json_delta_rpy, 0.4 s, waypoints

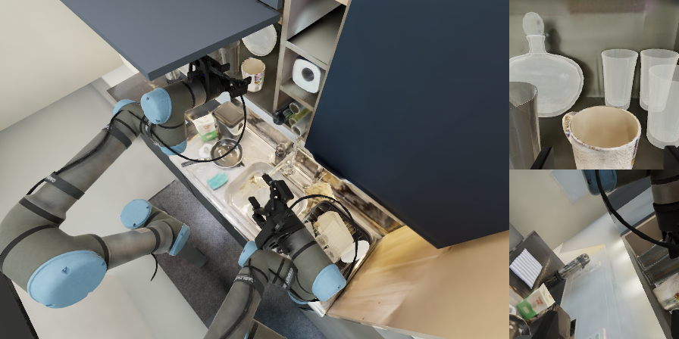R 320 -60 665, 22 97 -12, 57 -3 82, 88. L 522 220 773, 96 7 -27, 7 -100 0, 87. Camera 114 -256 1300, 33 33 -88, 71 -70 0

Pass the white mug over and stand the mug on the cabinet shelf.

{"left": {"position": {"x": -13.4, "y": -1.1, "z": 11.1}, "rotation": {"roll": 0.1, "pitch": -0.2, "yaw": 0.0}}}
